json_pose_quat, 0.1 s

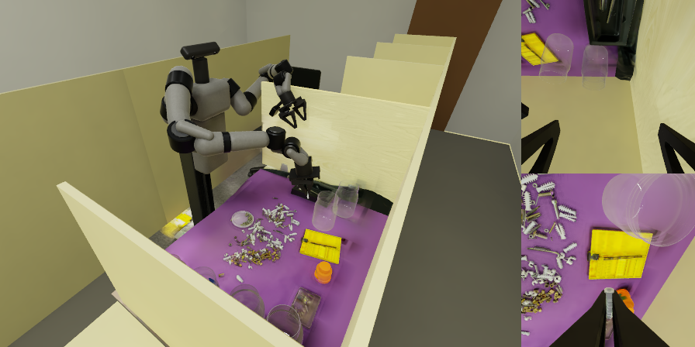R 532 -78 199, 22 7 -97, 90 37 23, 5. L 360 172 343, 57 3 -82, -2 100 3, 89. Camera 785 -761 769, -46 69 -56, 83 56 0
{"right": {"position": [0.532, -0.078, 0.199], "rotation": [0.074, 0.556, 0.823, 0.092], "gripper": 0.005}, "left": {"position": [0.360, 0.172, 0.343], "rotation": [0.300, -0.003, 0.954, 0.015], "gripper": 0.089}}

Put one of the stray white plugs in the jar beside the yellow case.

{"right": {"position": [0.548, -0.011, 0.205], "rotation": [0.088, 0.548, 0.824, 0.112], "gripper": 0.000}}
